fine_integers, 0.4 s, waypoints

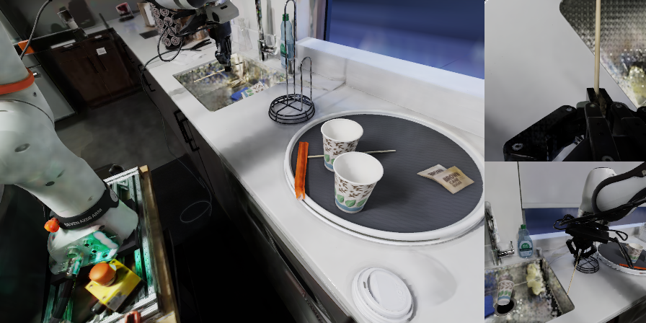R 508 324 356, 5 10 -99, 58 81 11, 4. Camera 264 -495 676, 19 71 -67, 90 -40 -16
50802,32416,35640,9480,29757,1764,421

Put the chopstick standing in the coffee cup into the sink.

53409,48269,30279,9685,30363,3334,2
